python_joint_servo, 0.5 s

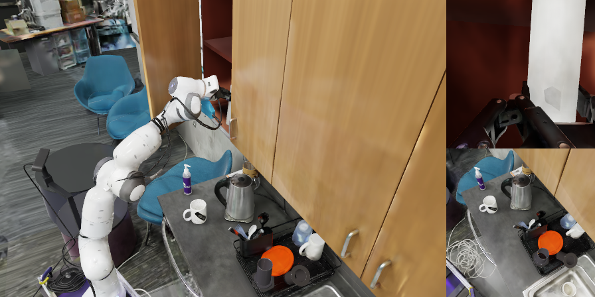R joints -22 16 27 -65 -34 144 27, 802 -31 676, 90 -21 -38, 22 97 -2, 52. Camera -252 -939 1341, 60 56 -57, 68 -73 0
arm.servo_j([-0.378, 0.274, 0.478, -1.132, -0.585, 2.511, 0.470])
arm.gripper.move(0.052)

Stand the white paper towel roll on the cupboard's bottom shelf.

arm.servo_j([-0.389, 0.236, 0.465, -1.184, -0.597, 2.537, 0.517])
arm.gripper.move(0.072)
